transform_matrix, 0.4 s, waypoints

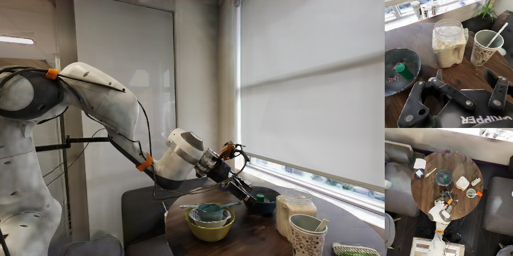R 620 -97 141, 65 -47 -60, -59 -81 0, 88. Camera 171 -556 418, 44 89 -7, 90 -44 -2
matrix: 0.482 -0.590 0.648 0.620 -0.356 -0.808 -0.470 -0.097 0.801 -0.004 -0.599 0.141; gripper: 0.088

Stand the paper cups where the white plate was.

matrix: 0.495 -0.576 0.651 0.601 -0.351 -0.818 -0.456 -0.208 0.795 -0.002 -0.607 0.093; gripper: 0.089
